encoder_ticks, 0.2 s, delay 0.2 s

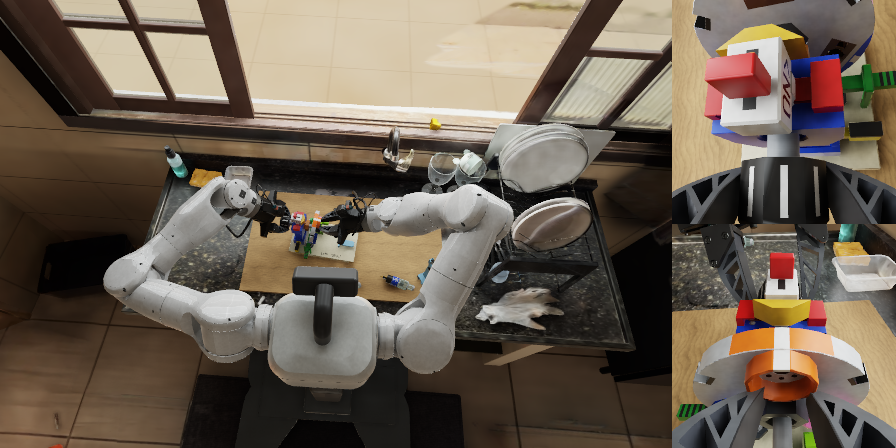R joints 34 -67 -70 -109 100 -28 19, 387 36 131, 12 86 -50, 99 -14 0, 24. L joints 35 -22 -31 -110 -18 21 -64, 400 156 113, 15 -52 -84, -96 11 -24, 48. Camera -178 -25 1209, 47 2 -88, 6 -100 1
2433,1287,1254,808,3184,1726,2261,24,2447,1798,1690,797,1841,2289,1315,48

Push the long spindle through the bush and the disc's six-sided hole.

2422,1282,1249,810,3177,1721,2254,22,2447,1801,1689,797,1841,2288,1315,49
